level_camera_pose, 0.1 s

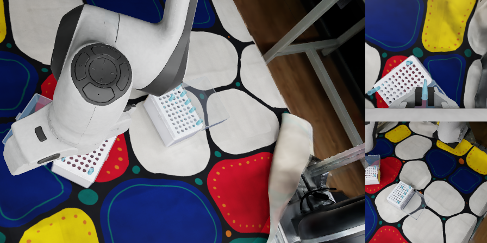R 64 658 239, 0 100 2, -86 1 -52, 8. Camera 761, 36 83 42, 92 -40 0
R516665310500600502414501448008

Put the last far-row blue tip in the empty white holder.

R516669308500600500415500448002
